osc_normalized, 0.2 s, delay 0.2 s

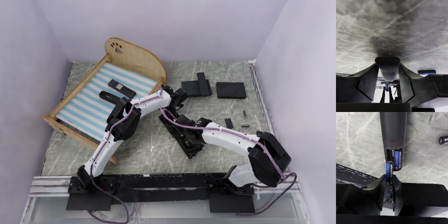R 138 -132 56, 12 9 -99, 48 -88 -2, 13. L 260 -69 16, -21 -13 -97, 52 -85 0, 41. Camera -168 -15 958, 50 -1 -86, 1 -100 2

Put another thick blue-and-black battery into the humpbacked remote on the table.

[0.000, 0.000, 0.000, -0.002, -0.006, -0.003, 1.00, 0.000, 0.000, 0.000, 0.000, 0.000, 0.000, 1.00]
